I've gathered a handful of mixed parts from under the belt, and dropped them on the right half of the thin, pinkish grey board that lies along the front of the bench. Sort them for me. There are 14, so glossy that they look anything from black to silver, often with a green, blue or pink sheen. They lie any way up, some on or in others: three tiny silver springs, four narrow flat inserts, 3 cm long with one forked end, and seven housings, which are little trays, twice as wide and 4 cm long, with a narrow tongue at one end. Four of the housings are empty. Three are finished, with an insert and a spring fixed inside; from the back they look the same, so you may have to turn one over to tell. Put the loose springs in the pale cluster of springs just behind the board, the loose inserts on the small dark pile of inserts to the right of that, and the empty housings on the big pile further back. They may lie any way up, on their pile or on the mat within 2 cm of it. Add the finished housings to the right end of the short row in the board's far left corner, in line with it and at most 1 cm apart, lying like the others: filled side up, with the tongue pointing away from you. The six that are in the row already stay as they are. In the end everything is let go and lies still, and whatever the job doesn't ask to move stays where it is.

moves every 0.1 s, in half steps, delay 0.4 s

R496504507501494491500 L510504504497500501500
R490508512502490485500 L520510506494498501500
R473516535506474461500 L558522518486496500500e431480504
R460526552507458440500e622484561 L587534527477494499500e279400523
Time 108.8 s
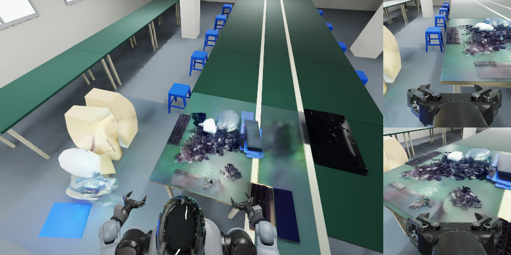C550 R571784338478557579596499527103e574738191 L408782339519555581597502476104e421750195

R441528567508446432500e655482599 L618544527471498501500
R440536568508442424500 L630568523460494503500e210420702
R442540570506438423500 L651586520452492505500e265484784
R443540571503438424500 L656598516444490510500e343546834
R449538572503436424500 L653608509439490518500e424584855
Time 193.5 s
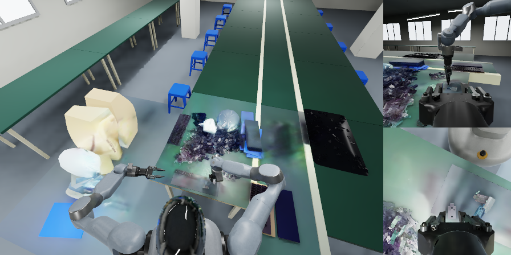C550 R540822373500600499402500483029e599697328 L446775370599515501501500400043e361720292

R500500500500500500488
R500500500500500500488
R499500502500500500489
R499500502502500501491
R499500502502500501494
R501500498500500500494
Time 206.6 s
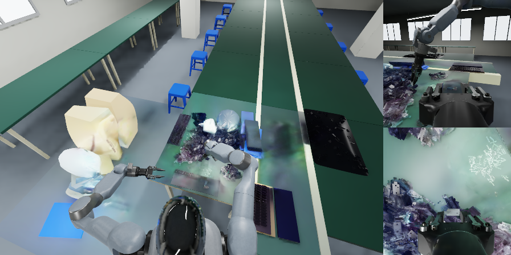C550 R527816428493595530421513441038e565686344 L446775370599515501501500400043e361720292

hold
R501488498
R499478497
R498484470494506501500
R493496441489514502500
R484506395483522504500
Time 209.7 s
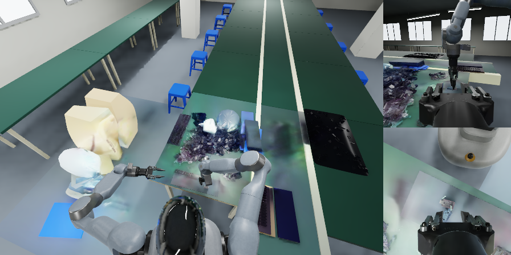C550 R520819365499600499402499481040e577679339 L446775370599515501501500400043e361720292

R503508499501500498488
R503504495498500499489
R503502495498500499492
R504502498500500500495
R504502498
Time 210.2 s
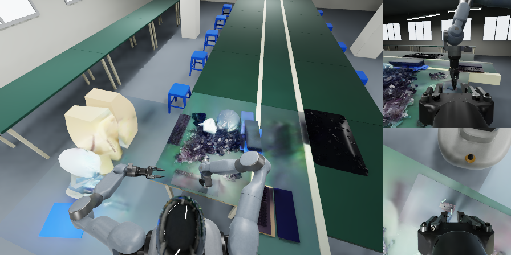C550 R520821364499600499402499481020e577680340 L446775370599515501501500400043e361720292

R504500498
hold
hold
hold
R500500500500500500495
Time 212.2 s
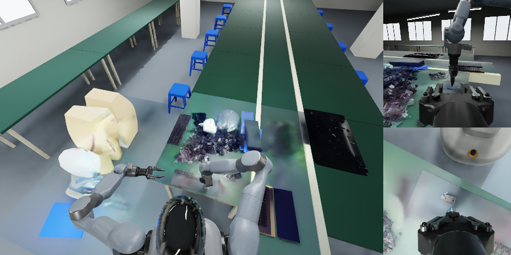C550 R522817370501599511402503481001e578678339 L446775370599515501501500400043e361720292

R512518548528500497500
R508528517509500496500
R503518507
R500510504
R501502503
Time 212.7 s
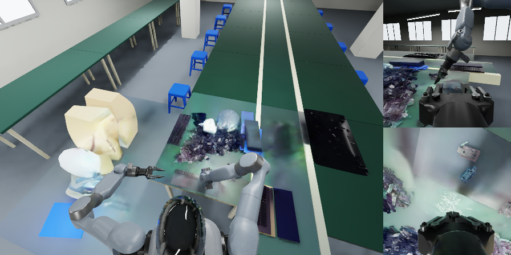C550 R527818395507583555402517486001e577684340 L446775370599515501501500400043e361720292

hold
hold
hold
R500500500500500500540
R500500500500500500540
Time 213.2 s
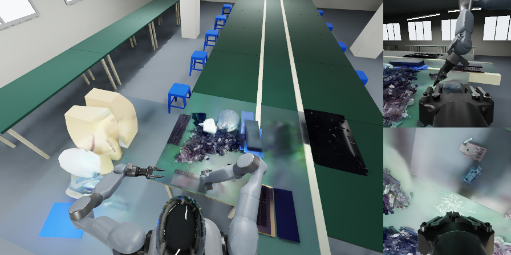C550 R528820396507583556403518486001e575687341 L446775370599515501501500400043e361720292

R500500500500500500540
R500502500500500500526
R500502500500500500514
R500500500500500500506
hold
hold
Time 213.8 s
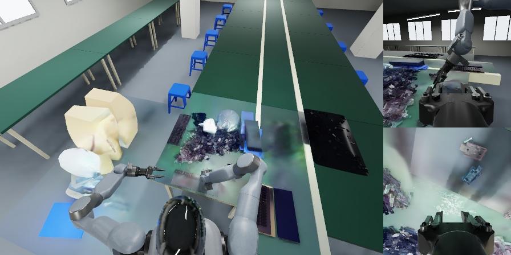C550 R528820396507583556403518486046e575687341 L446775370599515501501500400043e361720292

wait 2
R500488500
R499476497
R498480466483508508500
R496492436467516515500
R490490401448526519500
R486490370431532523500
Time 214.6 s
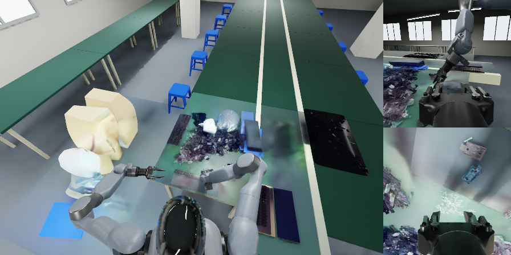C550 R528818396508582556403518486055e577686340 L446775370599515501501500400043e361720292

R485484393443530518500e550512473
R493488422458524511500e537524483
R491502454474514507500
R498506489491506504500
R499506497
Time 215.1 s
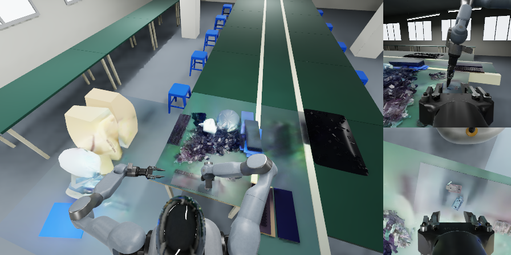C550 R527816369502599511400501505055e586682336 L446775370599515501501500400043e361720292

R499504497
hold
hold
hold
hold
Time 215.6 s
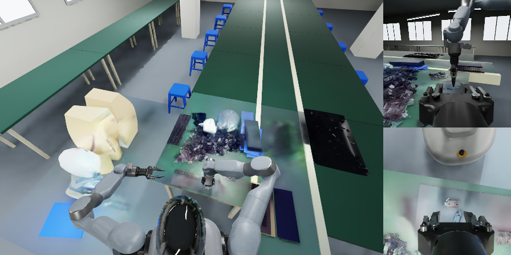C550 R526817363499600499401499511055e589685334 L446775370599515501501500400043e361720292

R497506493500500500494
R495512485500498500494
R495514478500498500493
R498514477
R500514486
R500516493
R501514498
R501512498
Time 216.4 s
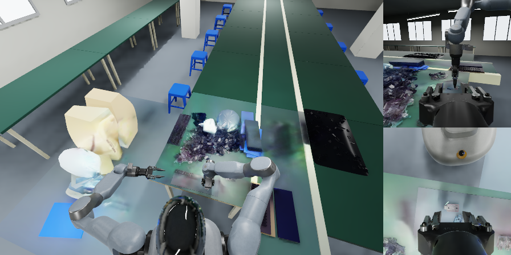C550 R525819361499600500401499511049e589687334 L446775370599515501501500400043e361720292

R501508498
R501506498
R501504498
R501504498
R501504498
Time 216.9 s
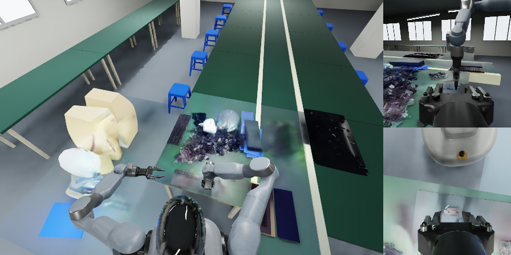C550 R525822360499600499401499511047e589688335 L446775370599515501501500400043e361720292

R501504498
R501504498
R501504498
R501504498
R501504498
R501504498
R501504498
R501504498
R501504498
R501504498
R501504498500500500494
R501502498500500500494
R503502499500500500488
R501504498500500500488
R501490498500500500488
R499478497500500500488
R485472512501482503494
R469476526502466504494
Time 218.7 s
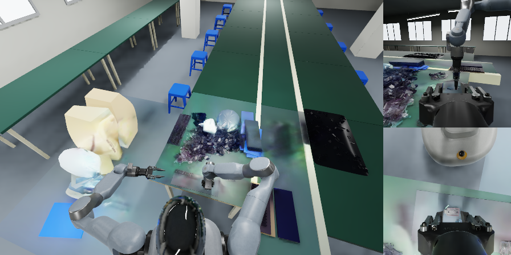C550 R525822360499600500401499511039e589688335 L446775370599515501501500400043e361720292

R443484549505440508494
R423492565507416512504
R417494575511408512500e450518527
R417498575512408510500e448522526
R413498573515408510500
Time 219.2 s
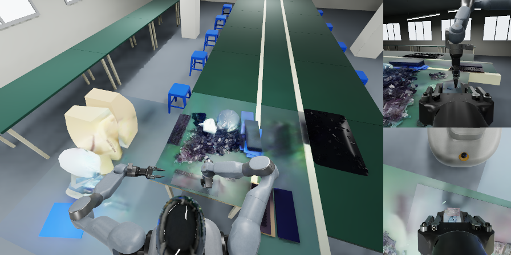C550 R521818363497600499400496491037e587686336 L446775370599515501501500400043e361720292

R415496574518408509500
R430498562515422507500e414474524
R442498553514434504500e412466520
R477498540510466499500
R496502521506490499500
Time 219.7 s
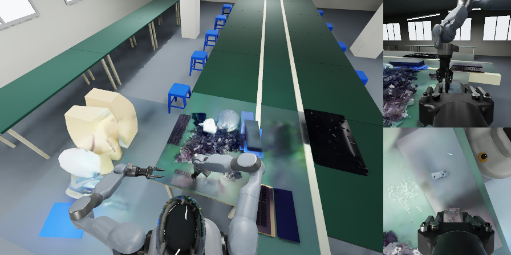C550 R497817382484599503448494415037e572688342 L446775370599515501501500400043e361720292

R501504506
R498504499
hold
Re490492501
Re490490501
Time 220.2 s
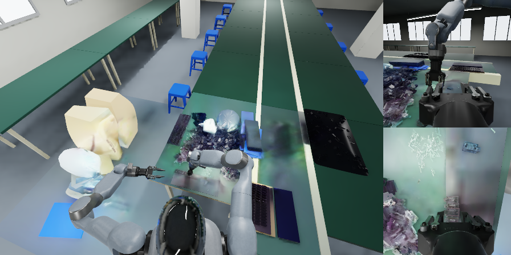C550 R489818390481598505476500403037e560685345 L446775370599515501501500400043e361720292

R501496503
hold
hold
hold
hold
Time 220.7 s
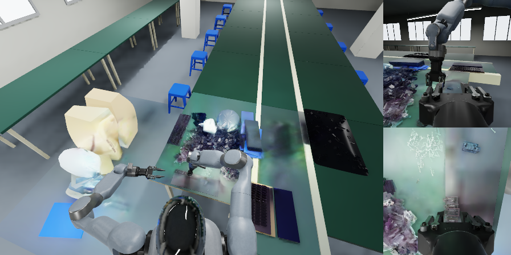C550 R489818389481598505476500403037e559684346 L446775370599515501501500400043e361720292

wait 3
R514502497497500493500
R528504494495500485500
R549508491493502474500
R562508488492502469500
R543510492495502478500
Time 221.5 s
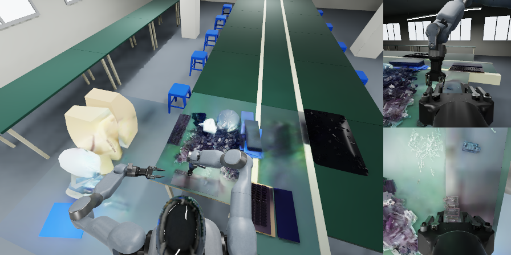C550 R490818389482598504476500403037e558684346 L446775370599515501501500400043e361720292

R519510500499502490500e470492502
R506512502e476494501
R504510505
R504506505
R500506500
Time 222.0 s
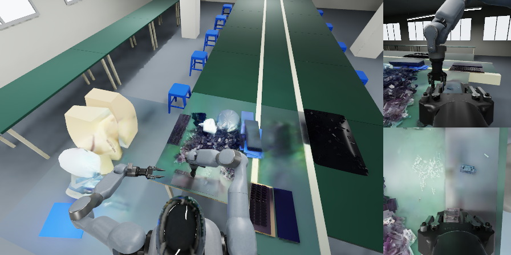C550 R500820386501600499474499403037e552682346 L446775370599515501501500400043e361720292

R500504500
hold
hold
hold
R500502500500500500514
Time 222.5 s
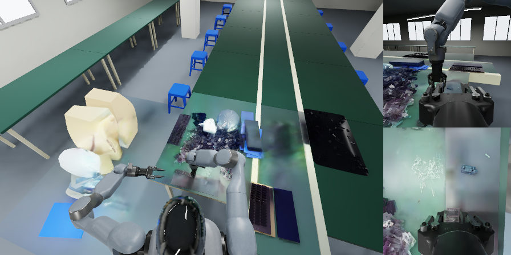C550 R500822387501600499474500403037e549682346 L446775370599515501501500400043e361720292

R500500500500500500508
R500500500500500500505
hold
hold
hold
R500498500
